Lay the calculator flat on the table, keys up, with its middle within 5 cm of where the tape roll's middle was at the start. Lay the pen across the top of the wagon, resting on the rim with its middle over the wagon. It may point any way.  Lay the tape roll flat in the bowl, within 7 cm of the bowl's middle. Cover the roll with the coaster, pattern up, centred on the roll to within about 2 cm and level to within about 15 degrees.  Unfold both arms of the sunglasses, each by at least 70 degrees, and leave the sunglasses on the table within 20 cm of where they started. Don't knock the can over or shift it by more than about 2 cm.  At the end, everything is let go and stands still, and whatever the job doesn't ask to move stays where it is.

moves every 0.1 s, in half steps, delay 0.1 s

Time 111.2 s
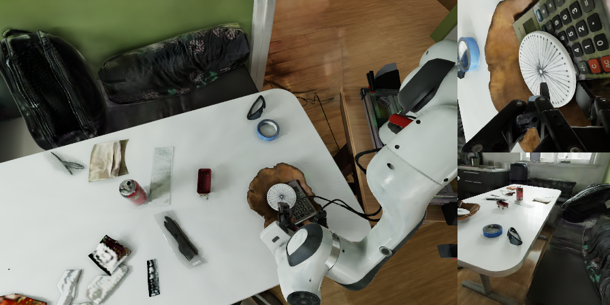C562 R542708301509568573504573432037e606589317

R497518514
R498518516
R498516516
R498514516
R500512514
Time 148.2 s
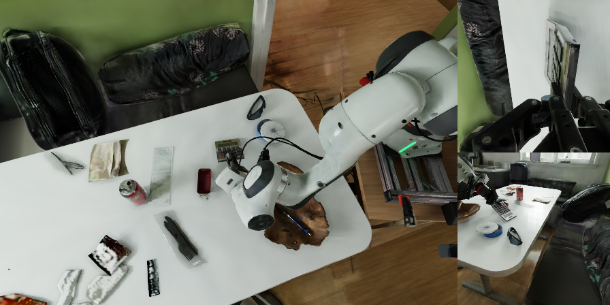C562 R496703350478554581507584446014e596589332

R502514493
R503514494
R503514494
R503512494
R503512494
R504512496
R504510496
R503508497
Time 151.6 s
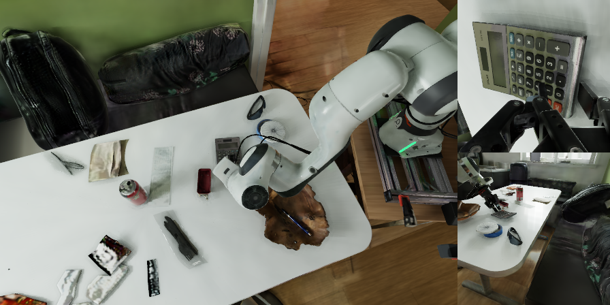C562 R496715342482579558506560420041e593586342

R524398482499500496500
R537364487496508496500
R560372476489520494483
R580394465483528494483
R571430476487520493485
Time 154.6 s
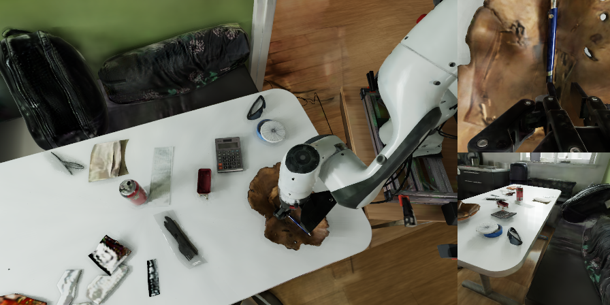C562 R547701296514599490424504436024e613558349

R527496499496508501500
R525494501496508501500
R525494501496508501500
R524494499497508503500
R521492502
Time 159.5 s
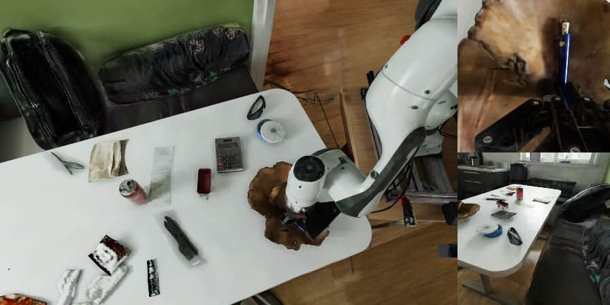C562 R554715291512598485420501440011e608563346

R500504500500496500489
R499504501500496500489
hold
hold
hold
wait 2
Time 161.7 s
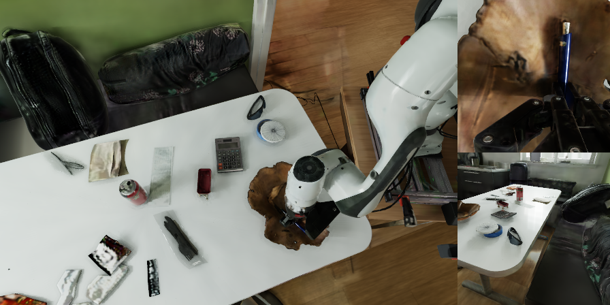C562 R553714291512598485422500438011e608563346

R474362519503472506490
R453378534504468507490
R439410547504470507490
R432448554504472504490
R451474544504480502490
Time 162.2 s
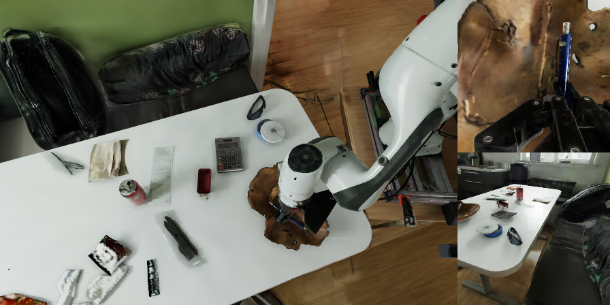C562 R544699294510599488433498426011e613558349

R445486538503480500490
R438490534503478500490
R426492535501476501490
R440490527501482501490
R436490528501482501490
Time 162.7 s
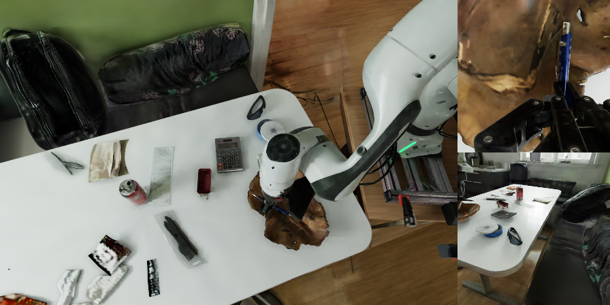C562 R531698302509599492444498417011e609561351

R433490528501480501490
R423488532501478501490
R439488525501482501490
R436488528501482501490
R431488529501480501490
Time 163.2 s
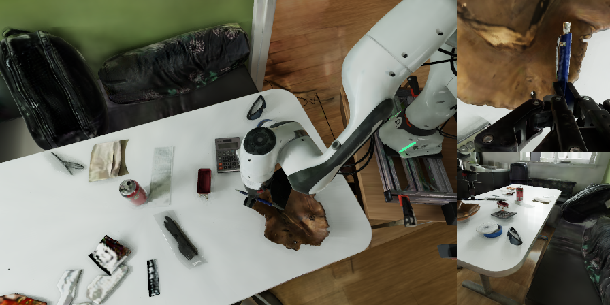C562 R518699308507600494455498411011e603566353

R420486532501478501490
R436486525501482501490
R433486525501482501490
R429486527501480501490
R419486531501478501490
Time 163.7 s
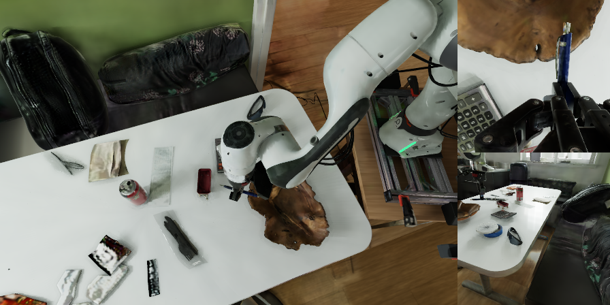C562 R505699315505600497467499406011e598572354

R434486524501482501490
R430486525500482503490
R426486527500480503490
R420484529500478503490
R432484524500484500490
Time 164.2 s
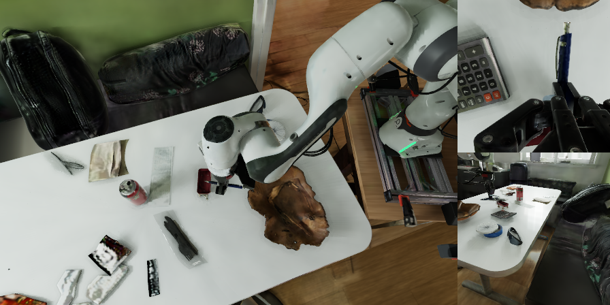C562 R492699321503600499481500402011e593580355

R437486521499486501490
R443486516499486501490
R449484513499488501490
R456482512500490500490
R462482509499492501490
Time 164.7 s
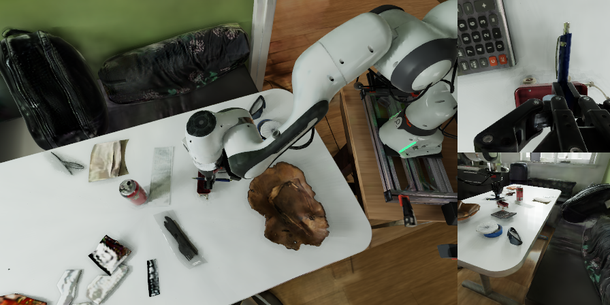C562 R482700326502600500490500400011e588588356

R467480506499494501490
R473480506499494501490
R476480506
R479478507499496499490
R479478507499496499490
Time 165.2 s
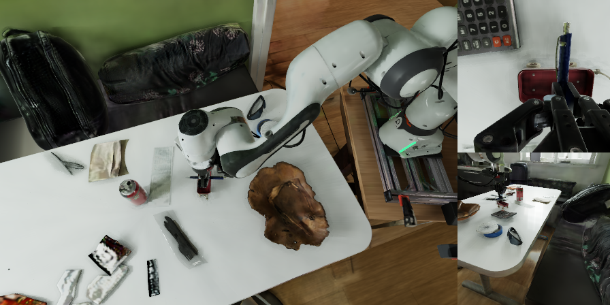C562 R477700327501600501495501400011e586593356

R483478505
R489480503
R493480501
R497478500
R497478500
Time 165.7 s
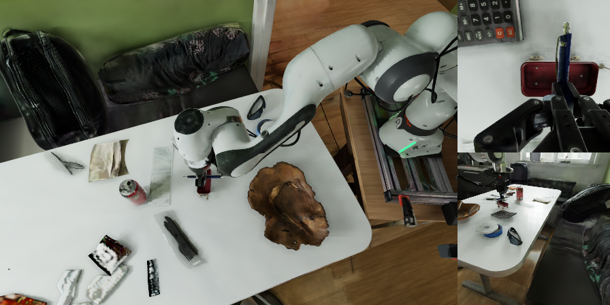C562 R474700328501600501497501400011e585596356

R499476499
R499478499
R501484499
R504490499
R506494497
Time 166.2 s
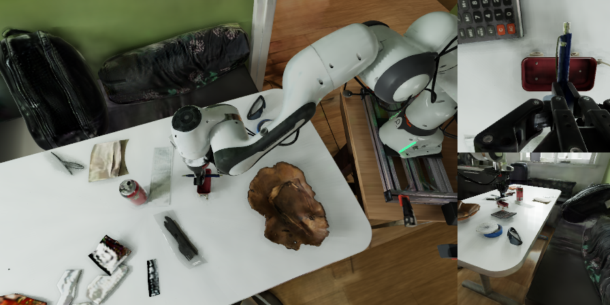C562 R473698328501600501496501400011e585597356

R506496500
R506498500
R506498500
R506498500
R504498502
R504498502
R504500502
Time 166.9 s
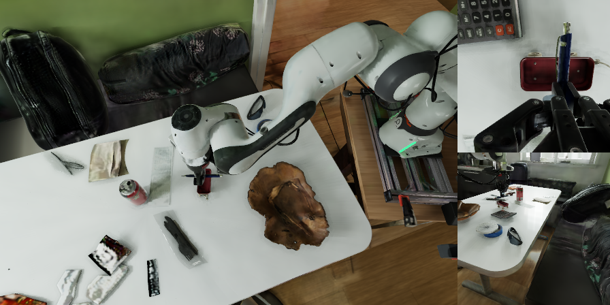C562 R474698328501600500496500400011e585596357

R504500502
hold
hold
hold
hold
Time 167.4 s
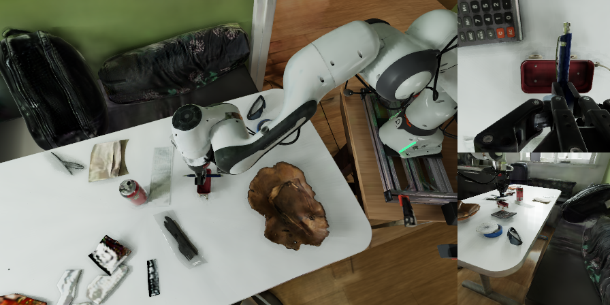C562 R475697328502600500497500400011e585596357

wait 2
R496520498
R494534497
R493542496500498503490
R487548495
R485548495
R483542494
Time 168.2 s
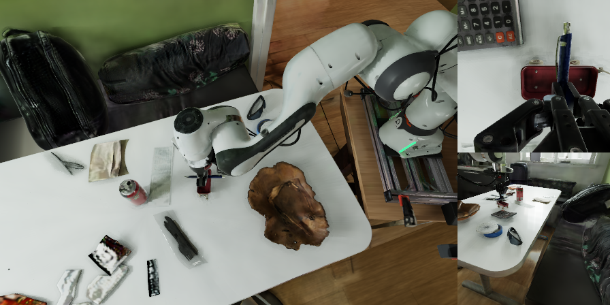C562 R476701328502600501497501400011e585596357

R483536494
R482532495
R480532494
R479532495
R479530495
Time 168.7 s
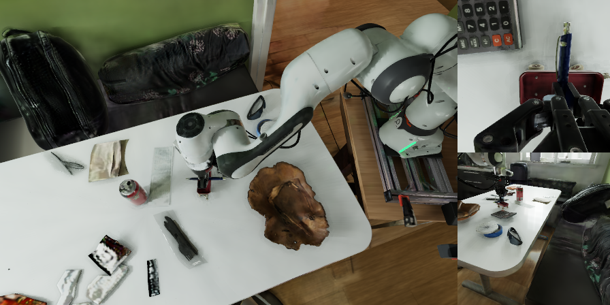C562 R476705328503600500497500400011e584598357

R479524495
R479518495
R476514495
R476512495
R477514497
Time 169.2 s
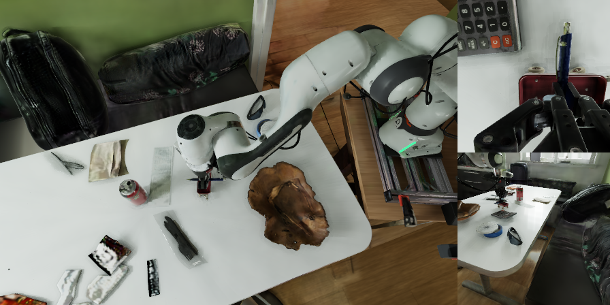C562 R476707328503600500497500400011e584600357

R479512495
R485512495
R492510497
R497510497
R501510501
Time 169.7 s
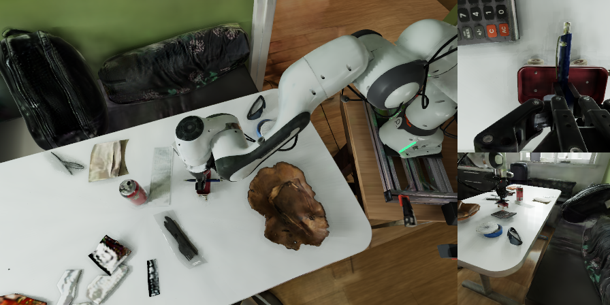C562 R473707327500600500498500400011e584602356

R503510503
R504510502
R504510502
R504510502
R504510502
R504510502
R504510502
R504510502
R504510502500500497519
R504510502500500497519
R504510502500500497519
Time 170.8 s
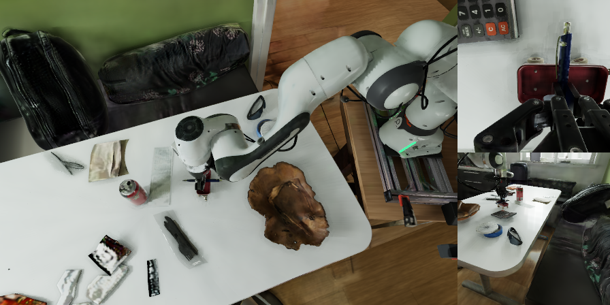C562 R473708327500600500498500400015e584602356

R503502500499500499510
R499488499
R497480497
R499480499
R504486499
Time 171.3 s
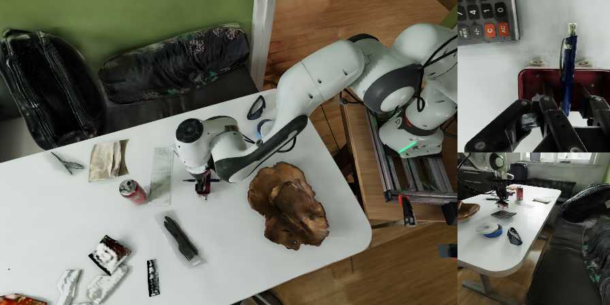C562 R473710328500600500498500400030e583605356

R509490497
R510492499
R510496499
R513498499
R513500499
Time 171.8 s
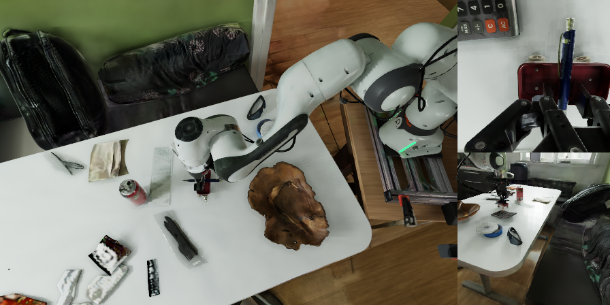C562 R472709328500600500498500400030e583604356

R510500499
R506498500
hold
hold
hold
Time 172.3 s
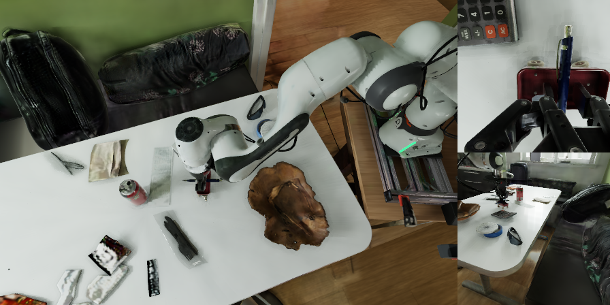C562 R474709327501600500498500400030e584603356

hold
hold
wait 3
R500478500
R500454500
R518436513501506501540
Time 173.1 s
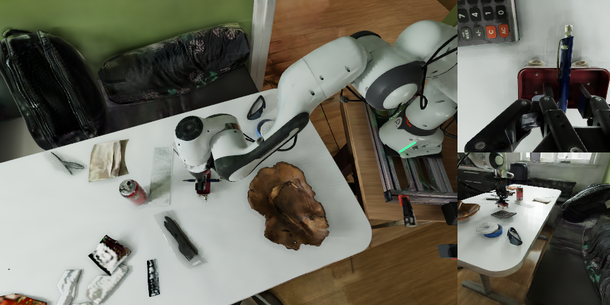C562 R473708327501600500498500400030e584601356

R539426526500510500540
R565446543501516499540
R582470554503522500540
R592490559501526501535
R578502547503524503525
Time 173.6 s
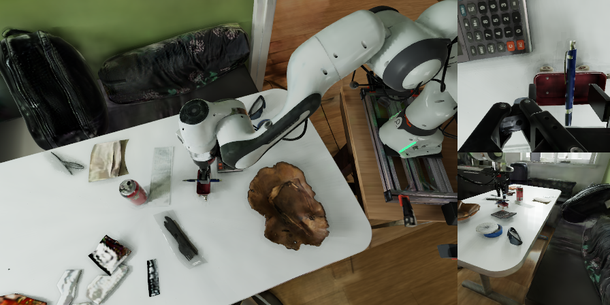C562 R480698333502600500493500400066e588588359

R578504547501524504515
R577502548501526504506
R581500553501528504500
R564496547503524506500
R565492548503524506500
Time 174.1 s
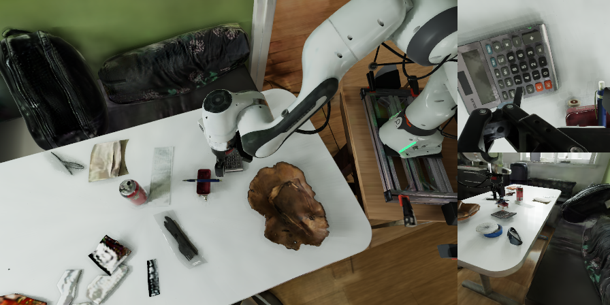C562 R495700342504600499480500402086e594575364

R567492547501524507500
R572494553501526507500
R557494542501522507500
R558492544501524507500
R560492545501524507500
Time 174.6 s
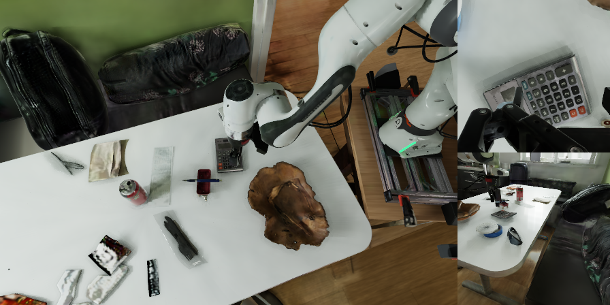C562 R508701351504600499469501405086e601566366

R567492550501526507500
R553492541501522507500
R554492542501524507500
R556492544501524507500
R561492550501526507500
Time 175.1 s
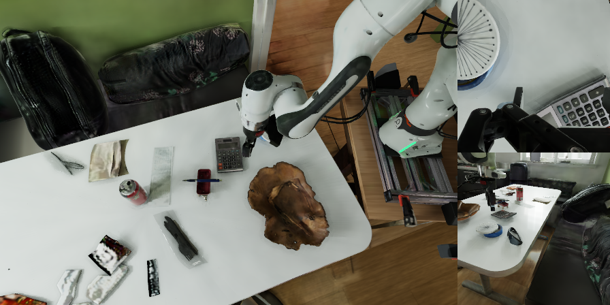C562 R521702359504600499458501409086e608560368

R547490541503522509500
R547490544503522509500
R550490544503524509500
R555490547501526507500
R543490539501522507500
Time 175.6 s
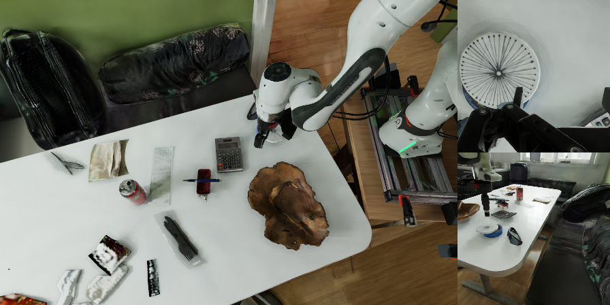C562 R534703368504600500448502415086e614555370

R535488536501520507500
R526488530501518510500
R521488527501518510500
R515490524503516509500
R507488521503514509500
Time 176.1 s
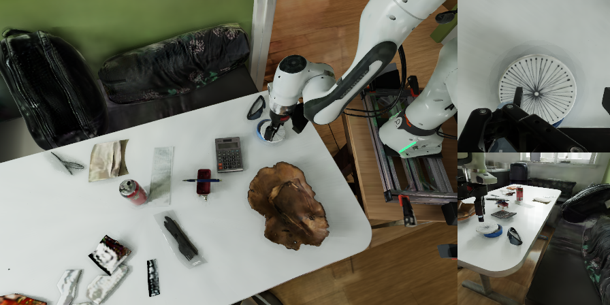C562 R545703375504600499440502420086e619551371

R500488517501512507500
R494488514501512507500
R491488514501510507500
R490490515503510509500
R490490515503510509500
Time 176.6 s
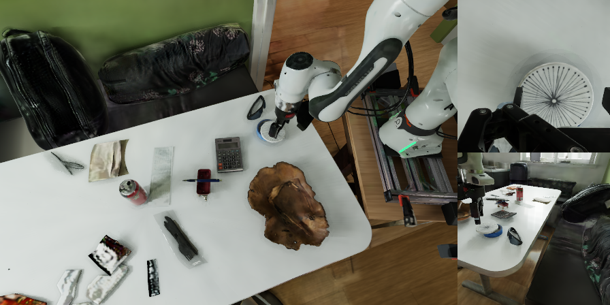C562 R549703377505600499437502423086e621550371

R487490512503508509500
R483490508503508509500
R477488505503506509500
R473488504501506507500
R473488504501506507500
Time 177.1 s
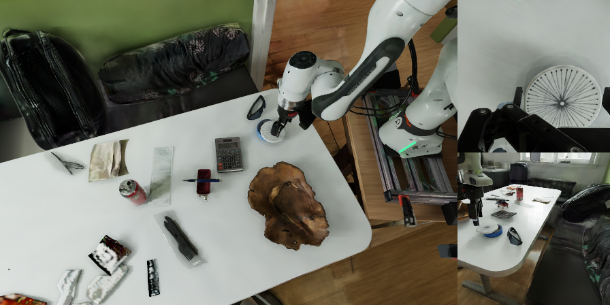C562 R552704379504600499435502424086e622549371

R473490504501506507500
R476490504501504507500
R480494502
R487498501
R493500501
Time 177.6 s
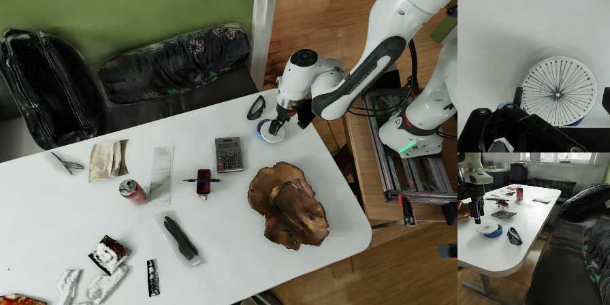C562 R549702379501600500433500425086e623549371

R497502500
hold
R499504499
R499504499
R499504499
R499504499
R500504500
R500504500
R500504500
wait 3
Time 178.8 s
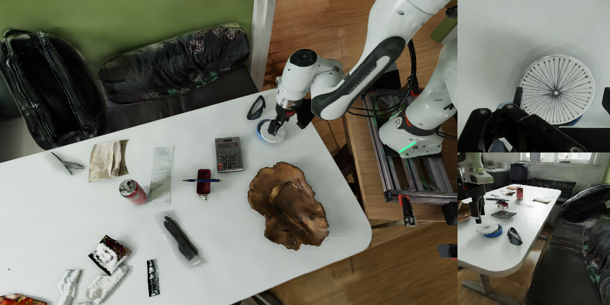C562 R548702379501600500433500425086e622549371

hold
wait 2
R501498499500484500500
R501498499500468500500
R503496497500452500500
R504496496500444500500
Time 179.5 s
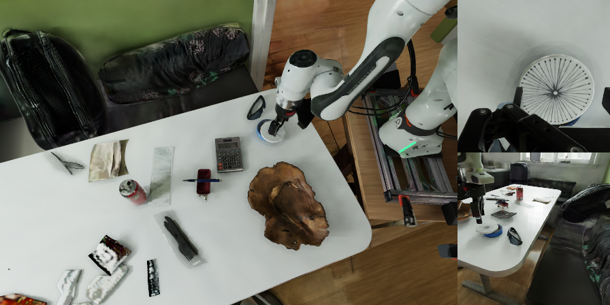C562 R548702379501600500439501421086e622549371

R506496497500442500500
R507494499497442500500
R507494499497440500500
R510494499497440500500
R510492499500440500500
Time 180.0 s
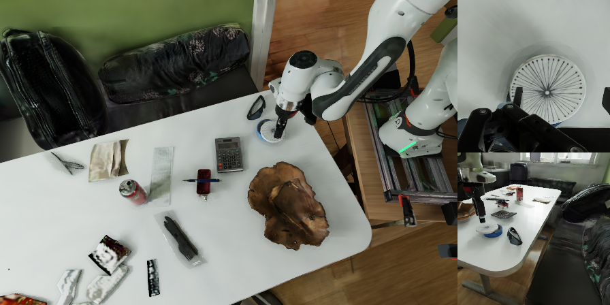C562 R548702378501600500469500405086e622549372

R511492497500440500500
R513492499500440500500
R514492498499440499500
R516490499499440499500
R517490500499440499500
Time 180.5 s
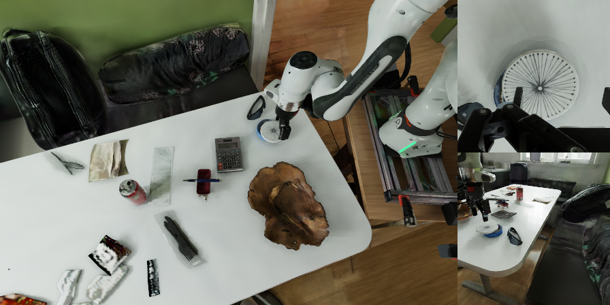C562 R548702377500600500505500400086e623549373

R518490499500440500500
R518490499500440500500
R518488499500440500500
R517486500500440500500
R517486500500440500500
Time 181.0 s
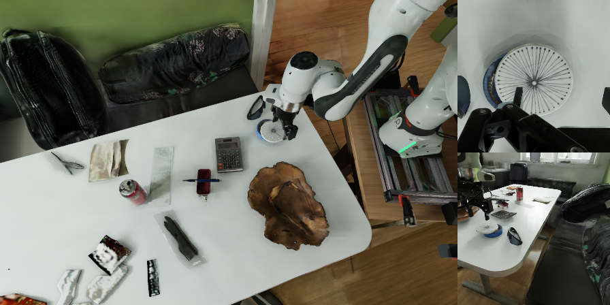C562 R548702376500600500539500408086e623549374

R518484502501440499500
R520484500501438499500
R520484500501438499500
R521484502501440499500
R521482502501440499500
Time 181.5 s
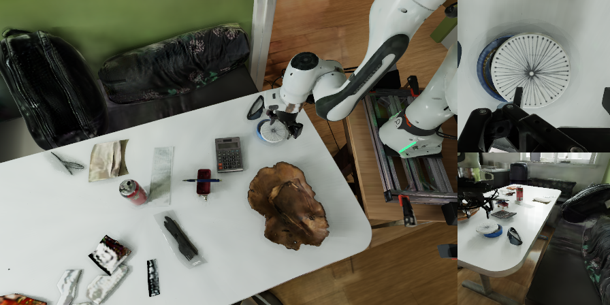C562 R548702375500600500569500428086e623549375

R523482503501440499500
R523480503501440499500
R523480503501440499500
R521480505501440499500
R521480505501438499500
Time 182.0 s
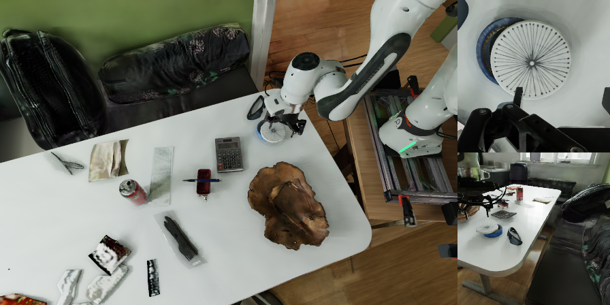C562 R549702374500600499590500456086e624549376

R521480505503438497500
R523480503504440499500
R523482503503440500500
R523482503503440500500
R521482505503440500500
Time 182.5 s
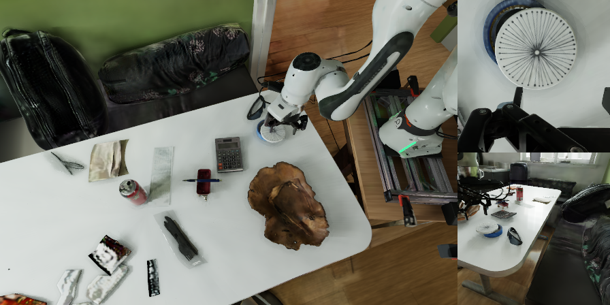C562 R550701373500600499600500490086e625548376

R520480506503440500500
R520480506503440500500
R521482505504440499500
R521482505504438499500
R521482505503438497500
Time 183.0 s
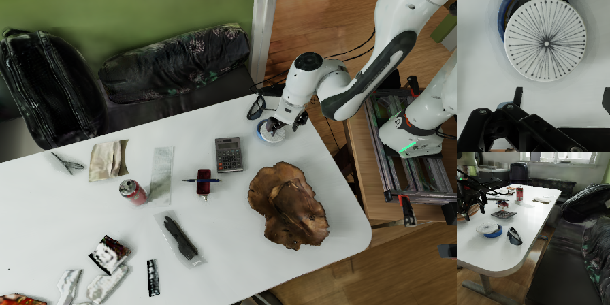C562 R551700372499600499597501526086e626548377

R521482505503440497500
R521484508503440500500
R520484506503440500500
R521500508503448500500
R518516508504458499500
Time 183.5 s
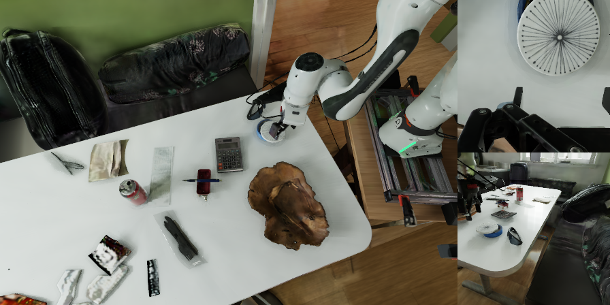C562 R551700371499600499582501558086e626548377

R517538506503472500500
R513558505500482500500
R504572504499490501500
R498576504
R484562510
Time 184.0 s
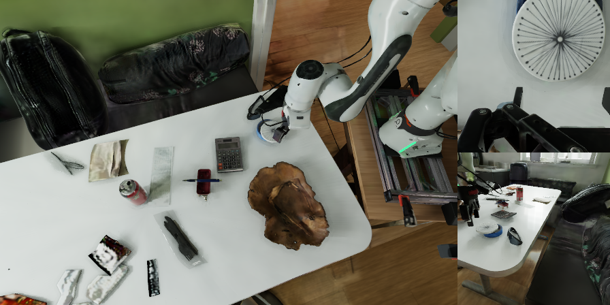C562 R554707373500600501572499570086e622550380

R470546518
R460534525
R455526529
R460524527
R465522525
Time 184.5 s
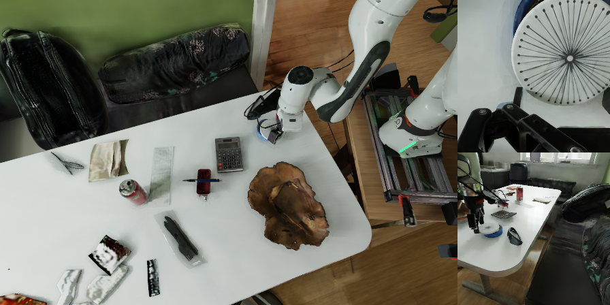C562 R550715377500600501572499569087e614557384

R471520522
R478514515
R481512512
R483508511
R484508512
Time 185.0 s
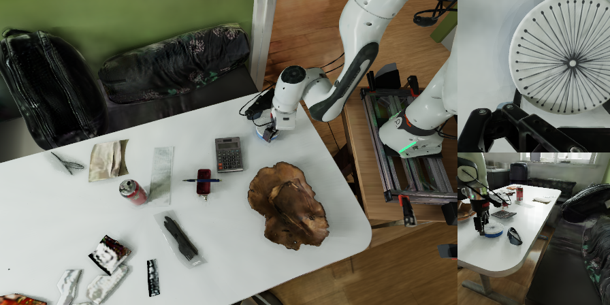C562 R547718380500600501573500568087e611560387

R484508512
R486508514
R486508514
R490508512
R494506508
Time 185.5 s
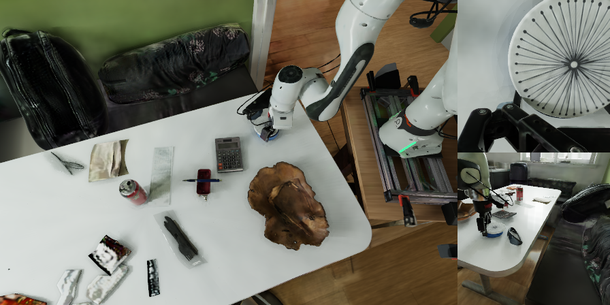C562 R544720382499600501573500568087e609561388

R496502507
R497500506
R498500504
R498500504
R498500504
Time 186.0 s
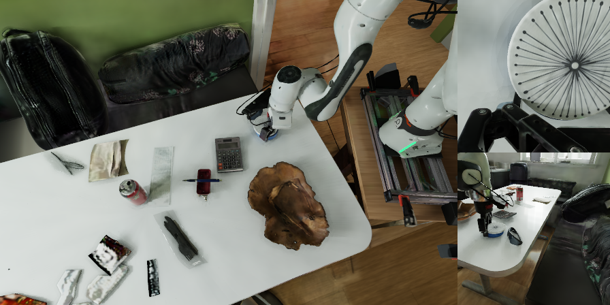C562 R544720382499600500573500569087e609562388

hold
hold
hold
hold
hold
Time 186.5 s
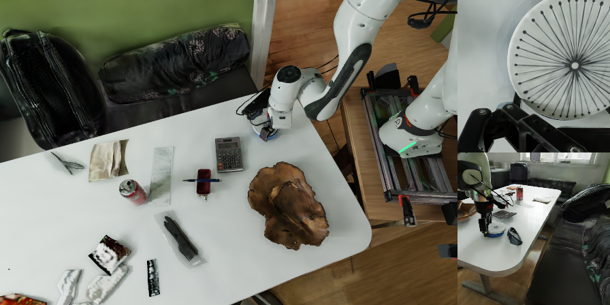C562 R544720383499600500571500570087e609562389

R500498500499502499460
R501498499499500499460
R501500499499500499460
hold
hold
